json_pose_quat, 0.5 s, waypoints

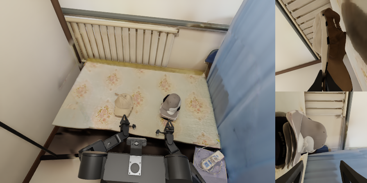R 413 -260 120, 100 -4 7, -7 1 100, 55. L 471 123 87, 99 10 8, 3 39 -92, 4. Camera -118 -3 1204, 62 2 -79, 5 -100 2
{"right": {"position": [0.413, -0.260, 0.120], "rotation": [0.529, 0.492, 0.474, 0.504], "gripper": 0.055}, "left": {"position": [0.471, 0.123, 0.087], "rotation": [0.631, -0.406, 0.545, -0.374], "gripper": 0.004}}

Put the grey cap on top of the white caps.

{"right": {"position": [0.414, -0.260, 0.121], "gripper": 0.056}, "left": {"position": [0.471, 0.121, 0.079], "gripper": 0.000}}
